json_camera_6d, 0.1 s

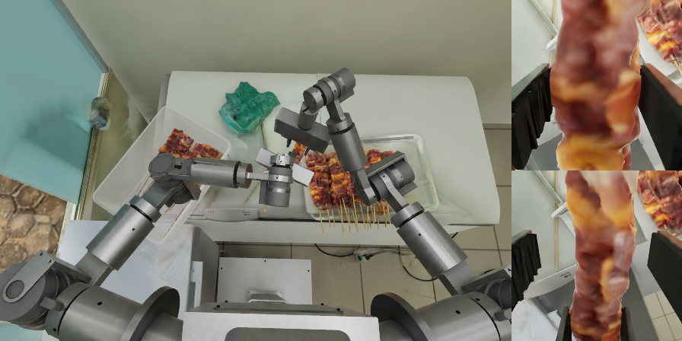R 138 -75 1064, 0 33 95, 89 44 -15, 57. L 102 3 1074, 13 9 99, 89 43 -16, 42. Camera 1310, 0 -32 -95
{"right": {"position": [0.138, -0.075, 1.064], "rotation": [0.460, -0.839, 0.290, 0.888, 0.435, -0.148], "gripper": 0.057}, "left": {"position": [0.102, 0.003, 1.074], "rotation": [0.440, -0.898, 0.021, 0.888, 0.432, -0.157], "gripper": 0.042}}

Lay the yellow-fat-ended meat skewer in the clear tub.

{"right": {"position": [0.138, -0.075, 1.064], "rotation": [0.459, -0.839, 0.291, 0.888, 0.435, -0.147], "gripper": 0.057}, "left": {"position": [0.098, 0.000, 1.076], "rotation": [0.438, -0.899, 0.019, 0.889, 0.431, -0.155], "gripper": 0.036}}
